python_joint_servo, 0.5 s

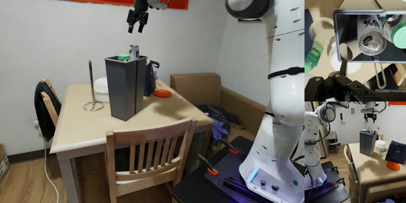R joints 12 21 -8 -66 7 102 -17, 717 84 484, 26 9 -96, -34 94 0, 88. Camera -55 641 525, 67 -61 -42, -66 -75 5
arm.servo_j([0.201, 0.362, -0.139, -1.144, 0.116, 1.782, -0.302])
arm.gripper.move(0.088)

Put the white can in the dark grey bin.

arm.servo_j([0.201, 0.362, -0.139, -1.139, 0.114, 1.776, -0.300])
